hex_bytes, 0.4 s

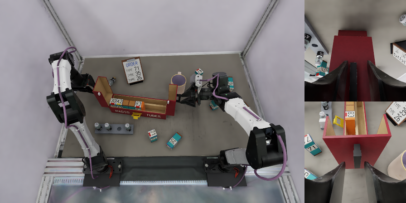R 116 773 446, -95 26 17, 19 2 98, 35. L -360 805 535, 16 99 1, 8 -2 100, 35. Camera 965, -4 87 49, 100 5 0

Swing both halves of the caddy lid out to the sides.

92C7E06935D76397E29C68CC815637686A3E82F9B7
